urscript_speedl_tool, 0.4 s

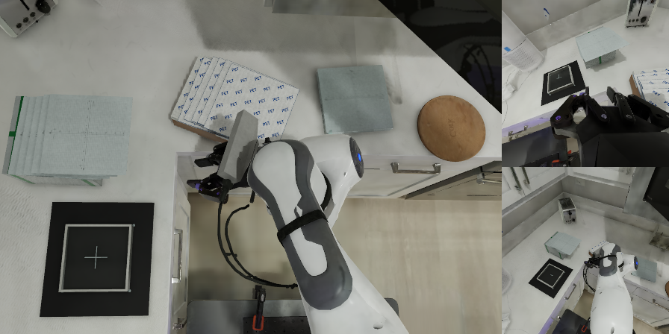R -60 829 185, -80 59 4, 25 28 93, 45. Camera 990, 6 97 23, 100 -6 0

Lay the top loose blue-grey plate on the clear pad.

speedl(in_tool([0.124, 0.060, 0.068, 0.43, 0.28, 1.86]), a=5)
rq_move(120)
